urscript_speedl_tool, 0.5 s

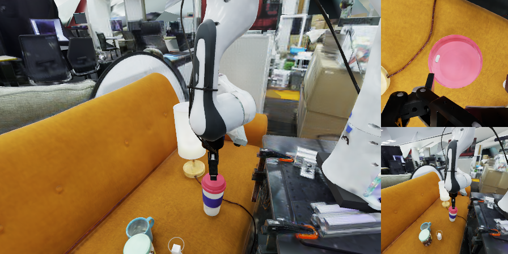R 62 482 536, 4 100 -2, -11 -1 -99, 89. Camera 726, -2 48 88, 100 5 0

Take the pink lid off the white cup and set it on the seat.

speedl(in_tool([0.000, 0.001, -0.002, 0.01, -0.01, 0.00]), a=5)
rq_move(0)
